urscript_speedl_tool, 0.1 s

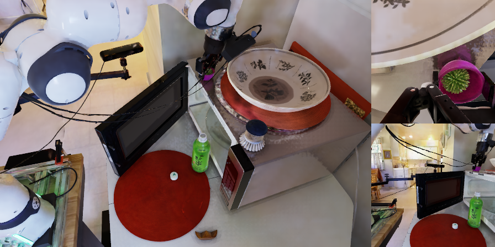R 78 522 721, -14 98 11, -68 -1 -74, 57. Camera 851, 0 74 67, 100 0 0

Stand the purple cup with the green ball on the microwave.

speedl(in_tool([-0.002, -0.004, -0.004, 0.00, 0.00, 0.00]), a=5)
rq_move(207)
